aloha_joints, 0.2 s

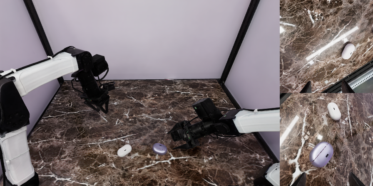R joints 42 81 35 -5 -36 -67, 194 -121 80, 4 78 -63, 88 27 39, 61. L joints -31 108 103 -84 14 -3, 285 179 171, -11 -22 -97, -46 -85 25, 44. Camera -179 13 651, 77 0 -64, 0 -100 -1
[-0.550, 1.891, 1.806, -1.460, 0.238, -0.057, 0.46, 0.738, 1.421, 0.609, -0.090, -0.628, -1.166, 0.64]

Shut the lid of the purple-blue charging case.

[-0.550, 1.891, 1.806, -1.460, 0.238, -0.057, 0.47, 0.734, 1.416, 0.617, -0.016, -0.642, -1.172, 0.65]
